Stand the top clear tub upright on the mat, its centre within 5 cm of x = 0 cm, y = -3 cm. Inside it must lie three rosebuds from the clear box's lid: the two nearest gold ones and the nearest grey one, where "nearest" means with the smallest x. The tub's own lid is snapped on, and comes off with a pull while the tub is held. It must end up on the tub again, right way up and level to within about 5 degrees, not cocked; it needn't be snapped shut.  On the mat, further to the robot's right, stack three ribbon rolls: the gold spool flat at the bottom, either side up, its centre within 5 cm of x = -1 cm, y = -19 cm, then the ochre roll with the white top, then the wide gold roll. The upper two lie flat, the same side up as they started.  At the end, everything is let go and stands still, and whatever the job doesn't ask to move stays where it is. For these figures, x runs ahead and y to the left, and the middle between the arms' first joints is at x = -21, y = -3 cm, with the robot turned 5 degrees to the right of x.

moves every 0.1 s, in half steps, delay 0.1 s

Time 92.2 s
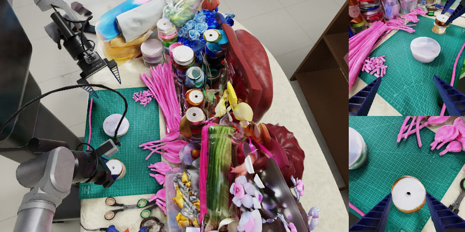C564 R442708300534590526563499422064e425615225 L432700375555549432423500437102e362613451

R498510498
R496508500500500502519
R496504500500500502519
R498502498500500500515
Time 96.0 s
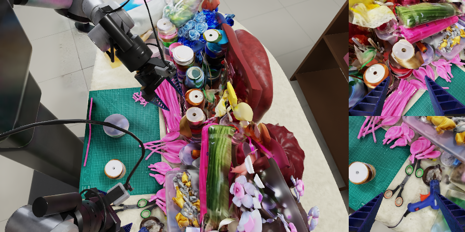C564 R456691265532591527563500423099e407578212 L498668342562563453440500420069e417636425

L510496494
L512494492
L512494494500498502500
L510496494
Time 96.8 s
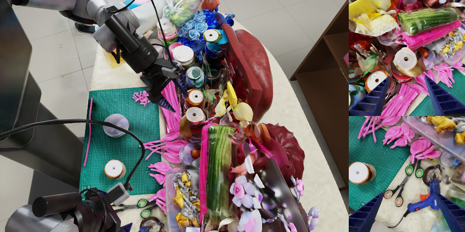C564 R456691265532591527563500423099e407578212 L502666341562564455441500419069e422635422

hold
hold
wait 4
L510508492
L520518486
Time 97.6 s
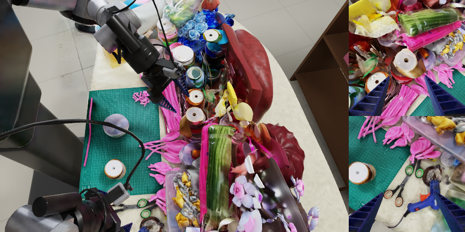C564 R456691265532591527564500423099e407578212 L504666340562564455441500419069e423635420

L526524484
L528528486
L526528486
L522528486
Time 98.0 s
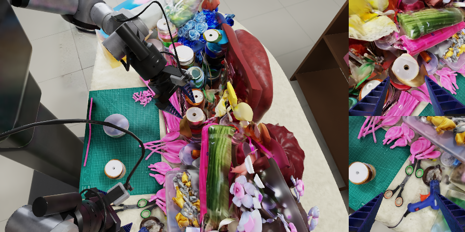C564 R456691265532591527564500423099e407578212 L509671336562564454441499419069e425636416

L518522488
L516518490
L512512494
L506508496
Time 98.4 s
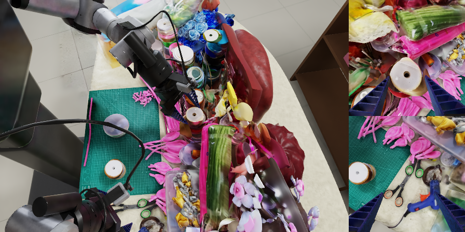C564 R456691265532591527564500423099e407578212 L512675334562564454441499419069e426637412

L504504500502498500460
L502502500502498500460
L500500500500500500460
L500500500500500500460
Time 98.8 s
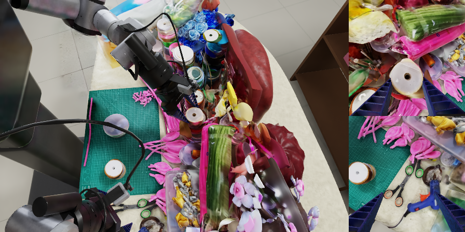C564 R456691265532591527564500423099e407578212 L513675333562564455442500419053e426637411

L500500500500500500460
L500500502500500500460
L496484500
L492470498
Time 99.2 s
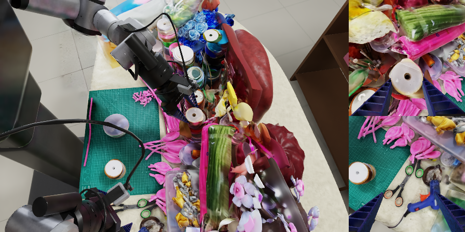C564 R456691265532591527564500423099e407578212 L512675333562564455442500419053e426637411

L490458496
L490458496
L494474498
L498490498
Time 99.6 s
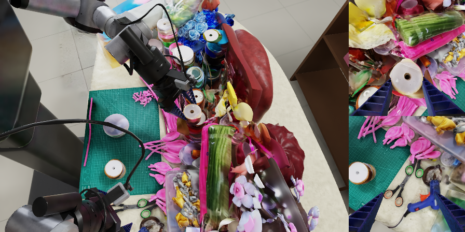C564 R456691265532591527564500423099e407578212 L511668333562564455442500419053e427636412

hold
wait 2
L482506492500504500490
L466510484500508500490
L448518475500514500490
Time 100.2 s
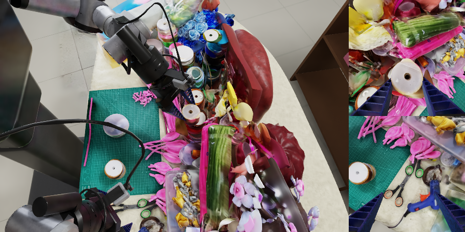C564 R456691265532591527564500423099e407578212 L508668332561564454440499420053e427636413

L440520471502516500490
L442520471500514500490
L442520471500514498490
L438522469500516500490
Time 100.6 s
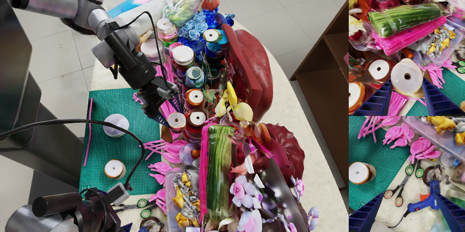C564 R456691265532591527564500423099e407578212 L497672326556564448432500426053e423639414

L436522469500516500490
L436520469500516500490
L436520469500516500490
L438520467500516500490
